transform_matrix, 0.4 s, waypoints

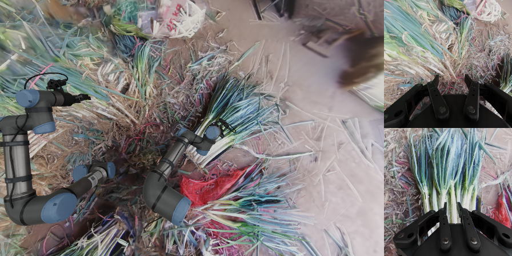R 592 -575 331, 32 -21 -93, -50 -87 2, 29. L 464 287 624, 38 4 -93, 49 -86 16, 68. Camera 309 -455 1489, 20 7 -98, 29 -96 -1
right matrix: 0.807 -0.499 0.316 0.592 -0.455 -0.866 -0.205 -0.575 0.376 0.022 -0.926 0.331; gripper: 0.029
left matrix: 0.788 0.487 0.377 0.464 0.512 -0.858 0.040 0.287 0.343 0.161 -0.925 0.624; gripper: 0.068

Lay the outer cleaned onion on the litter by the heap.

right matrix: 0.910 -0.318 0.265 0.678 -0.305 -0.948 -0.090 -0.476 0.280 0.001 -0.960 0.252; gripper: 0.028
